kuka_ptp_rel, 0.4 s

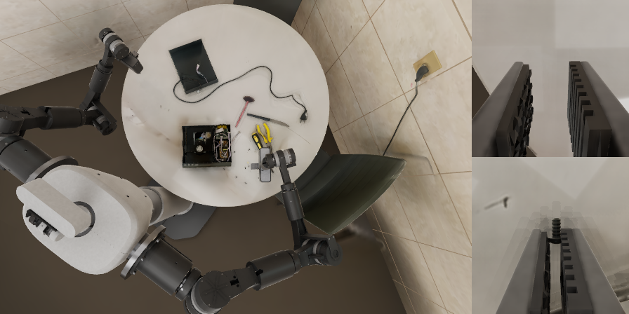R joints -38 53 25 -94 61 92 -77, 454 -331 37, -1 0 -100, 81 59 0, 5. L joints -111 -93 101 -109 0 130 -11, 482 424 95, 0 2 -100, -2 -100 -2, 15. Camera 298 -293 1338, 10 7 -99, 58 -81 0

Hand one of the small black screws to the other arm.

R: PTP_REL {A1 -0.53, A2 2.29, A3 2.03, A4 1.09, A5 -1.56, A6 0.26, A7 -0.02}
R: GRIP(2.0)
L: GRIP(13.4)
